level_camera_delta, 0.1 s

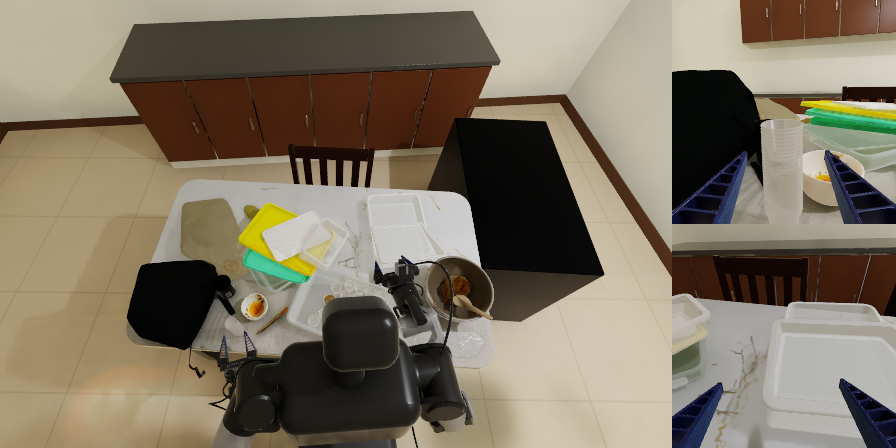R 205 1157 542, -23 25 94, 97 2 23, 103. L -362 1212 270, -24 -26 94, 97 0 24, 70. Camera 1330, 0 85 52, 100 0 0

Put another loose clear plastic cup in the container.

L501490489500499500501
